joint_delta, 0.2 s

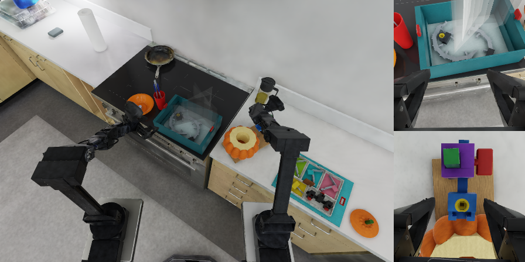R joints 3 38 -3 -33 46 86, 517 -345 147, 23 -39 -89, -87 -48 -2, 66. L joints 2 6 40 -92 34 123, 427 208 250, 61 -51 -60, -64 -77 0, 78. Camera -99 -23 1082, 51 2 -86, 5 -100 1

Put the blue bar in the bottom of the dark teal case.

R496510494500502501499 L500500500500500500501
